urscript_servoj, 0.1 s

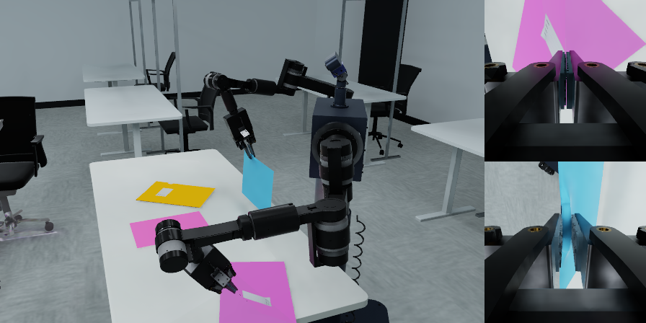R joints 16 97 -37 106 123 -77, 404 -149 256, -31 -21 -93, 76 53 -37, 8. L joints 7 3 -61 64 -114 61, 315 585 114, -28 -54 -79, 53 60 -60, 0. Torso joints 162. Base. Head 0 36. Camera 73 1564 860, 20 -92 -34, -98 -21 0
servoj([0.2847, 1.6961, -0.6528, 1.8570, 2.1485, -1.3520]) # right
rq_move(230) # right
servoj([0.1143, 0.0510, -1.0696, 1.1102, -1.9924, 1.0633]) # left
rq_move(254) # left
set_torso([0.162])
set_base([0.000, 0.000, 0.0000])
set_head([-0.0002, 0.6200])

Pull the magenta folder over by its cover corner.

rq_move(239) # right
rq_move(255) # left
set_base([0.000, 0.000, 0.0004])
